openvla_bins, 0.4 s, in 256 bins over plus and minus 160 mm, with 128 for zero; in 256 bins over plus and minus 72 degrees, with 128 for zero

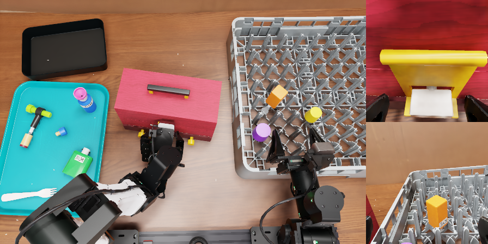R 271 29 747, -9 -93 35, 99 -4 14, 88. L -53 34 891, 9 -64 77, 99 12 -2, 65. Camera 907, 1 -33 -94

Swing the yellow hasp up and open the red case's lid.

128 128 128 128 128 128 255 128 128 128 128 128 128 190
